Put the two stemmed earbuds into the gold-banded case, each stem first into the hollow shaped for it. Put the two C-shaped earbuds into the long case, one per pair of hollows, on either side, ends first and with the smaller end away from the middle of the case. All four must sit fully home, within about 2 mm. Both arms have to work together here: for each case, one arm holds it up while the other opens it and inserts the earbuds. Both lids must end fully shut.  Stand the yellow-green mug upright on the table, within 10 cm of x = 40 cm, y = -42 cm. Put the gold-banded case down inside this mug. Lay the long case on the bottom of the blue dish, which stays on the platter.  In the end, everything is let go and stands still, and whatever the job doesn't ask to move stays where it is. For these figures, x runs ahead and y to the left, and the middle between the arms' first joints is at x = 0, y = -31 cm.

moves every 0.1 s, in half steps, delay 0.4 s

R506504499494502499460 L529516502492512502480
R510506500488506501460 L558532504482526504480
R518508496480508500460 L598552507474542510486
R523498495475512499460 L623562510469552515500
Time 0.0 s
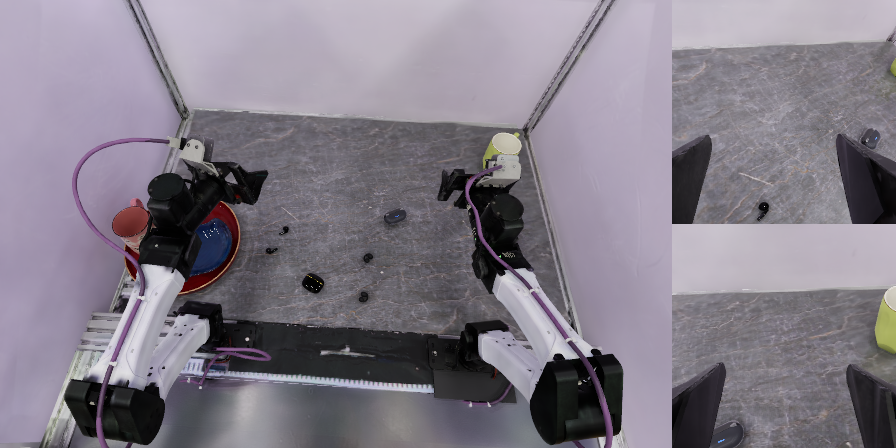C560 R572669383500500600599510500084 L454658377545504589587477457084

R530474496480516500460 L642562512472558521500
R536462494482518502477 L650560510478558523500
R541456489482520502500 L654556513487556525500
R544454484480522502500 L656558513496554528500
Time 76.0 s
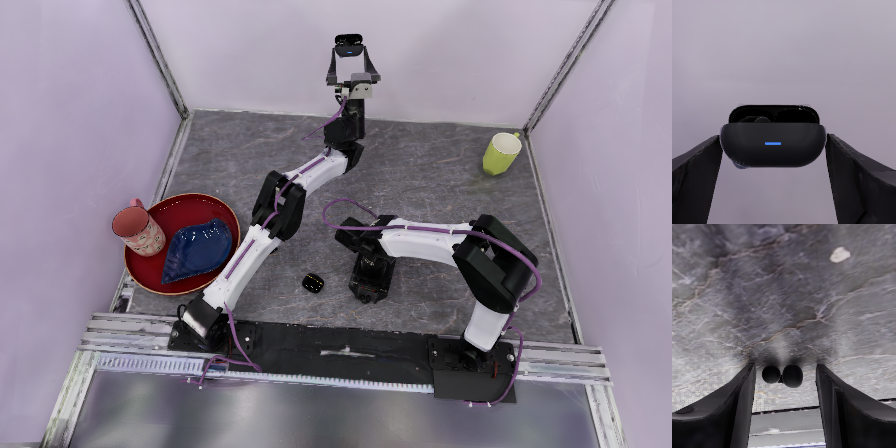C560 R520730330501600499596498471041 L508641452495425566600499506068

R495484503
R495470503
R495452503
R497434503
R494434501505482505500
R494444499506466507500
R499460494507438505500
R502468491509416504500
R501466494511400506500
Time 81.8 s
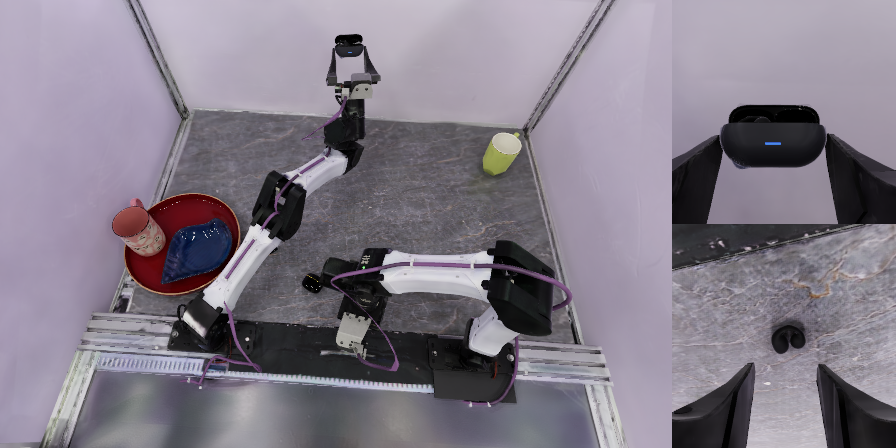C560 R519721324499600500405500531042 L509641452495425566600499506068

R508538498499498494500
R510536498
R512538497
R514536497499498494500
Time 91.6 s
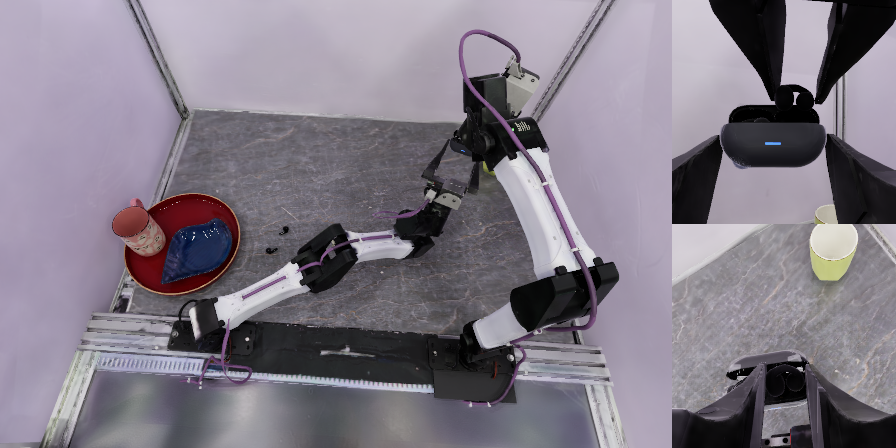C560 R578651395543551574582513444025 L572659392529425559589500455068

R499502494 L498496498
R499504494 L498496498
R499506494 L498496498
R499506494
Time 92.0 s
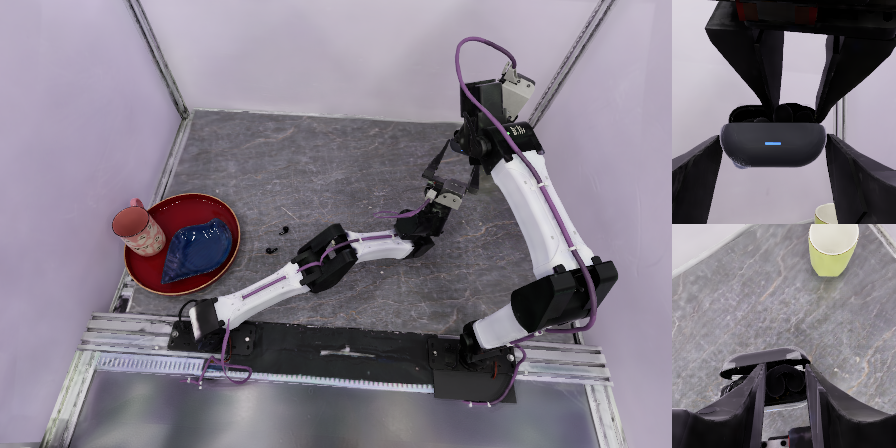C560 R578654395543552574582513444025 L572659392530425559590500455068

R497502497
hold
hold
hold
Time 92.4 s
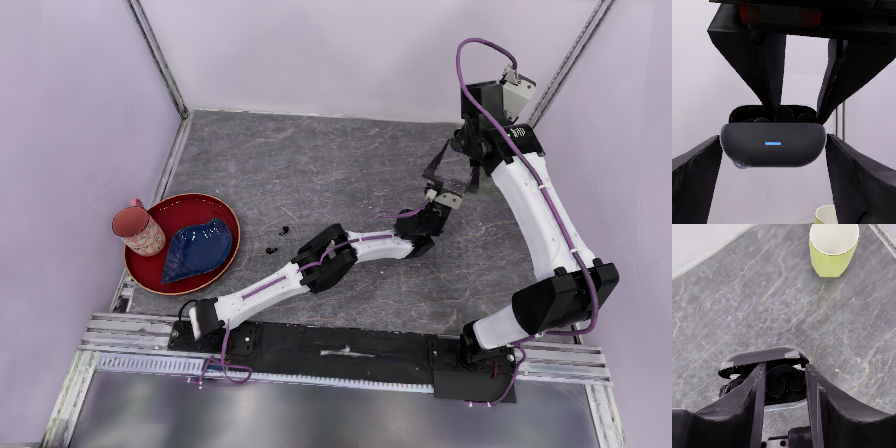C560 R578654395543551574582513444025 L572659392529425559590500455068

hold
R500500500500500500514
R500500500500500500506
R500500500500500500505
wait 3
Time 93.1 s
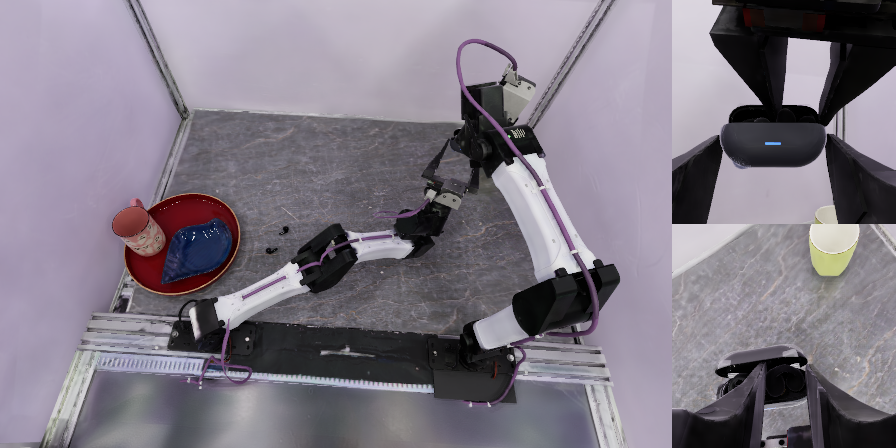C560 R578655395543551574582513444030 L572658392529425559590500455068

hold
R502492502
R503486503
R503470505
R504456507
R496460509504484479500
R488480509505468458500
R493508522490470465500
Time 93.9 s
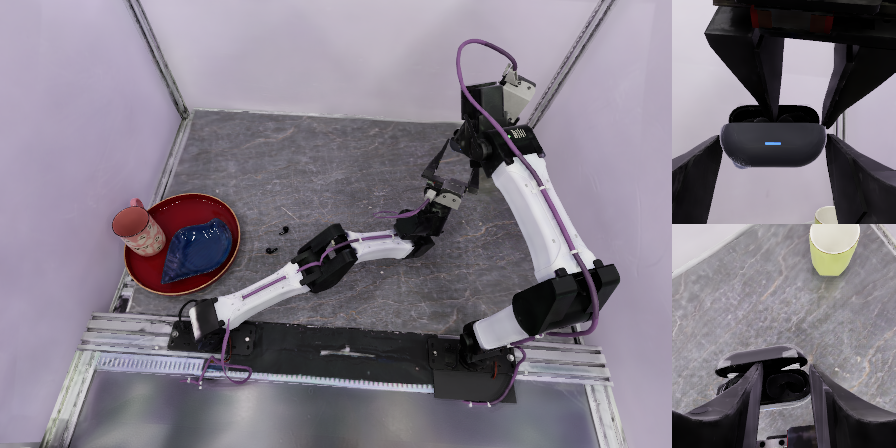C560 R578654395542551575582514444031 L572658392529425559590500455068

R498500537482480483500
R502494557476490503500
R503518561464494512500
R512562536450496515500
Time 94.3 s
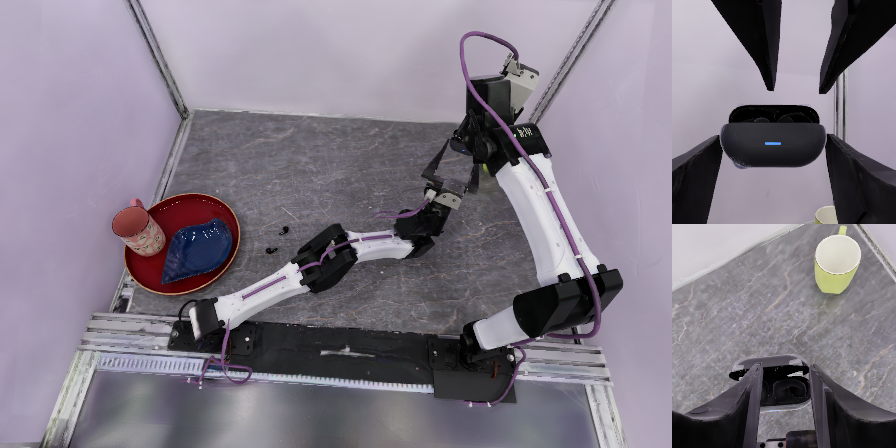C560 R578650395541546579587508451031 L572658392529425559590500455068

R510584516443498519500
R505586493447498518500
R500576480456500516500
R493558469468500511500
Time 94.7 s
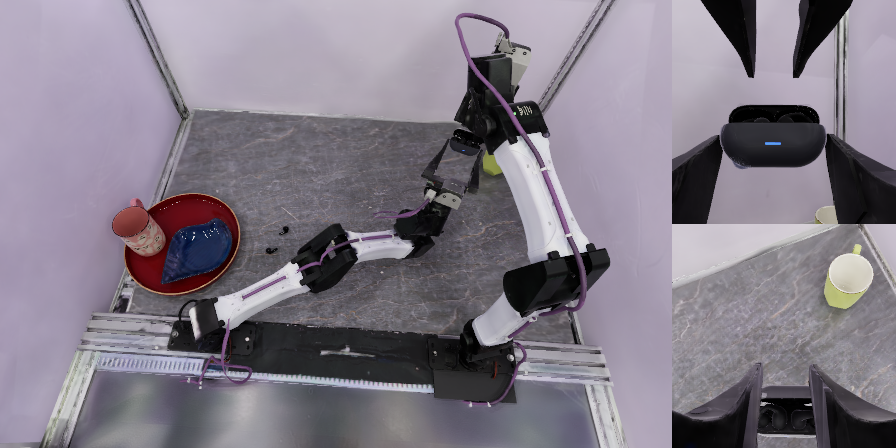C560 R577646405535550579590505457031 L572658392529425559590500455068

R492536471479502509500
R492520475487502507500
R492514473489504505500
R489510468489504505500
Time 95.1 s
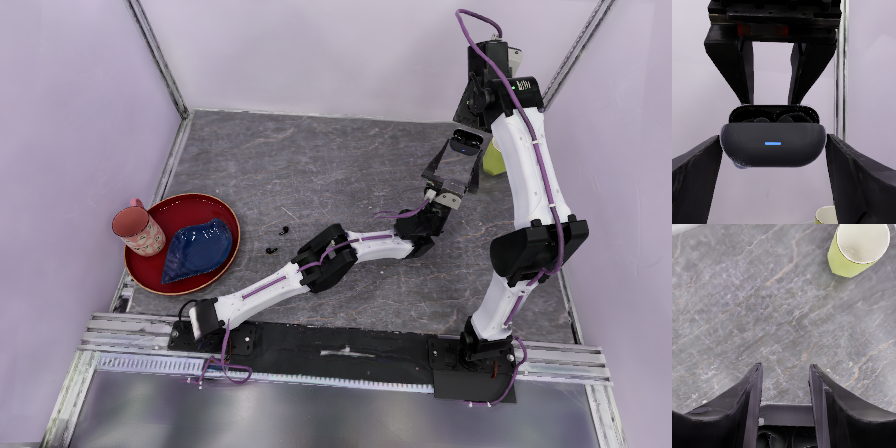C560 R577654407530566569591502458031 L572658392529425559590500456068

R490506463489504505500
R491502459489504505500
R488498454488502503500
R487494450488502503500
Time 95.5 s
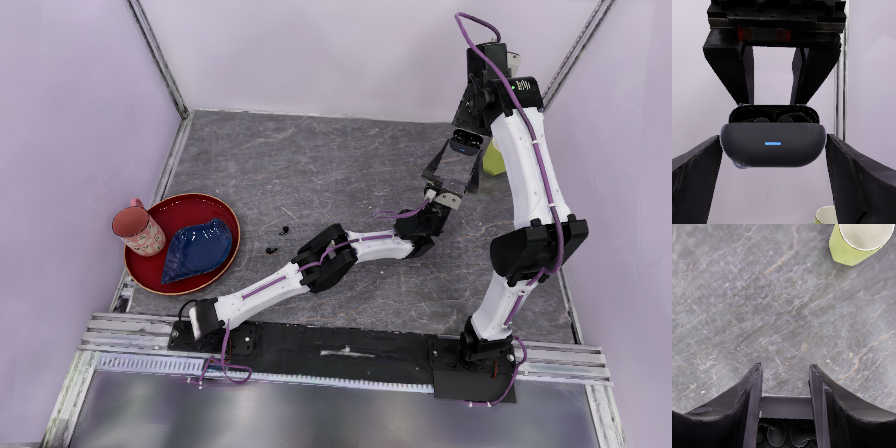C560 R577656406529569566591502458031 L572658392529425559590499456068

R485492450488502503500
R487494450488502503500
R488498454488502501500
R494484462501504496500
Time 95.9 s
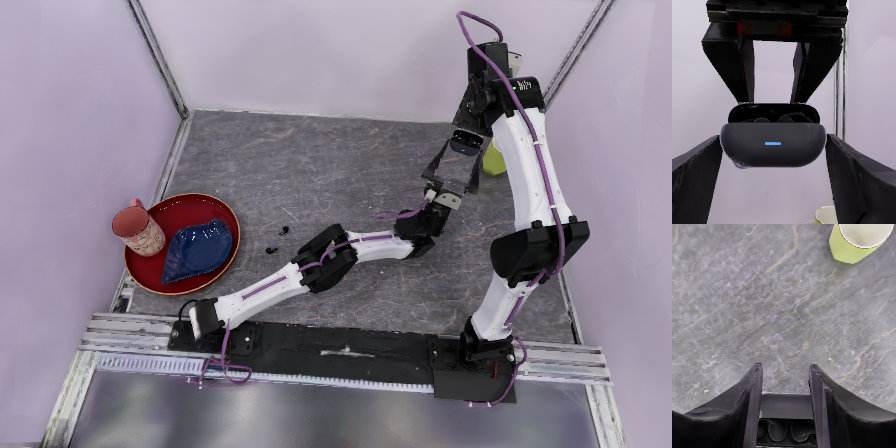C560 R577656405529569566590503457031 L572658392529425559590499455068

R498468472514504491500
R499454466533506483500
R495446460548508477500
R496456472541506481500
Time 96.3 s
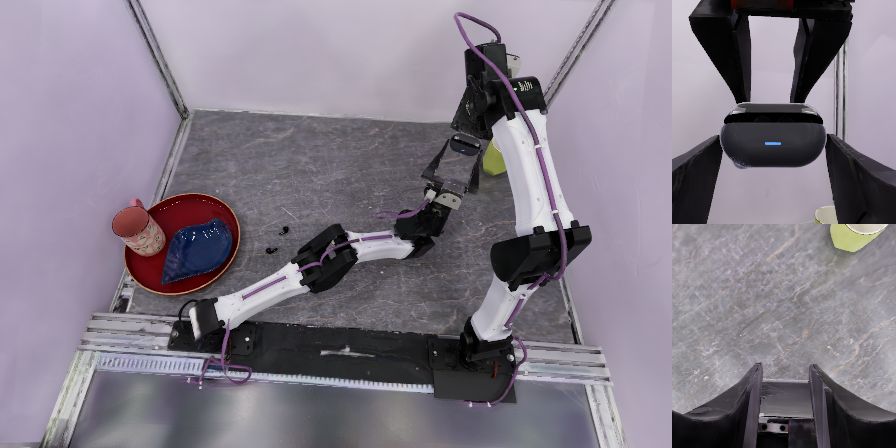C560 R574654400528571565591502459031 L572658392529425559590499455068

R501464494528506488500
R511470520519510494500
R513494522507510494500
R512504516503508493500
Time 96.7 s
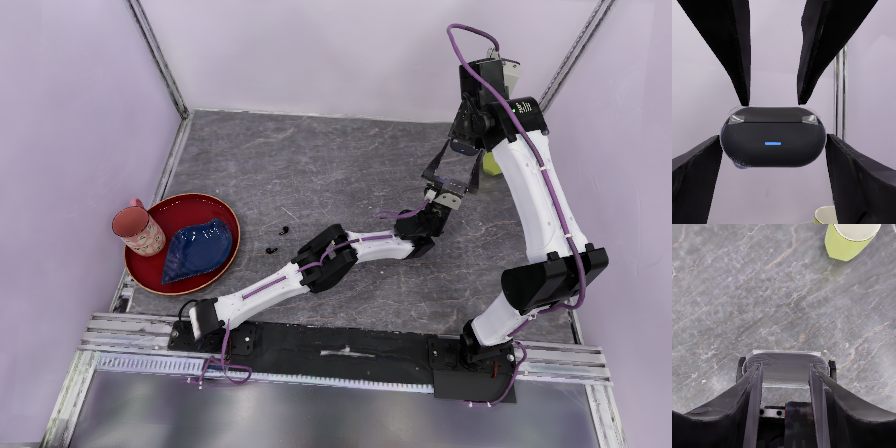C560 R572651393531561573592501460031 L572658392529425559590499455068

R509506512501506494500
R506508511499506494500
R504510507
R503510503
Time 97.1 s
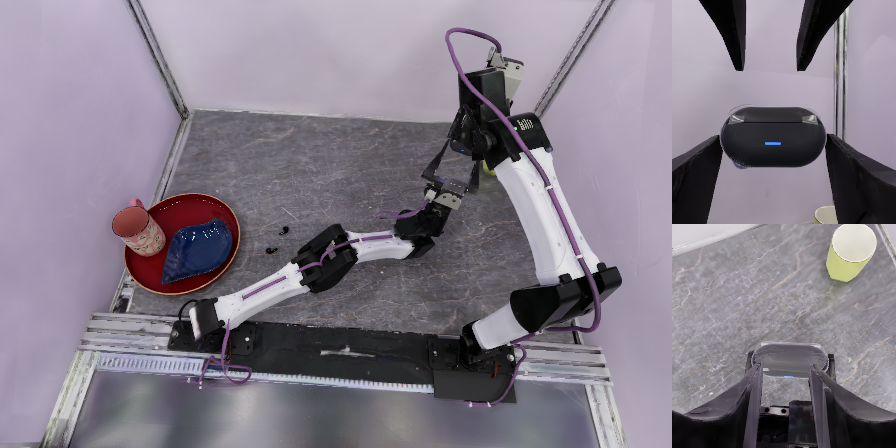C560 R571646392533552579591504460031 L572658392529425559590499455068

hold
R499496496
R499496496
R499496496
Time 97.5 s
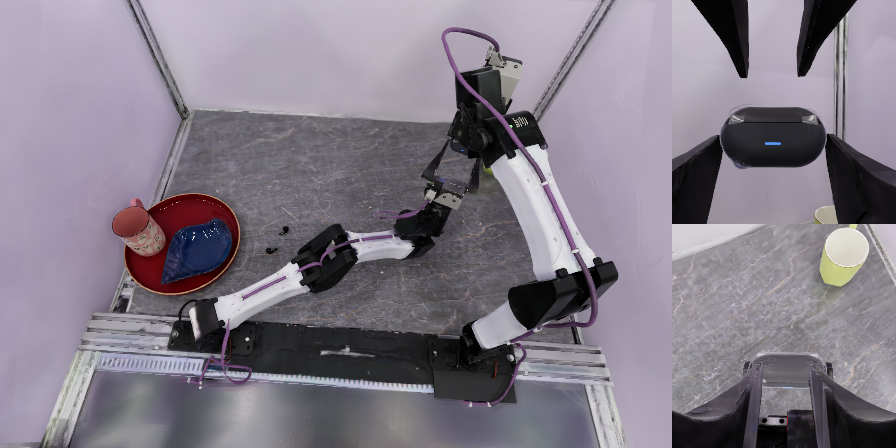C560 R572646394536551578590502457031 L572658392529425559590499455068

R501496496
R499496496
R499496496
R499496496
R501496496
R501496496
R499496496
R499496496
R499498496
R501496496
R502496498
R502496498
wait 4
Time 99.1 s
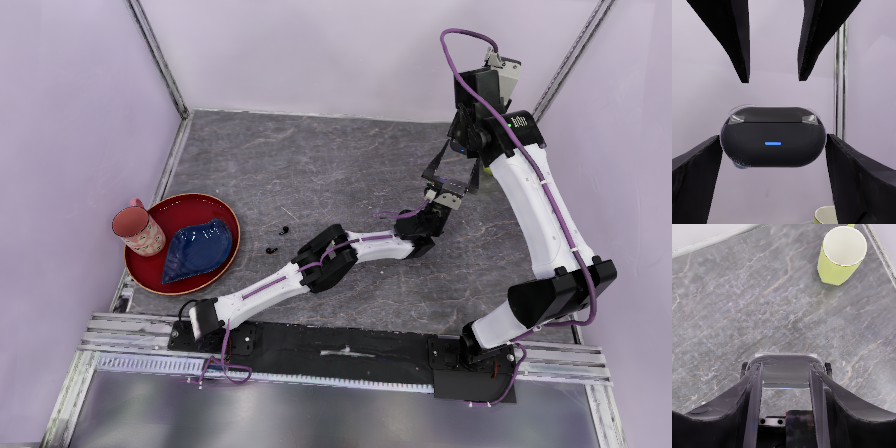C560 R572647394537551577590501457031 L572658392529425559590499455068

hold
R496492491504500499540 L500512518501492514490
R494484483507502496540 L498524535503486530490
R490476463511504495530 L501542553503478551490
R485476450513504493500 L499554572504474565490
R475486444509502496500 L486536583503474569490
R470498447505500497500 L473516584505476569490
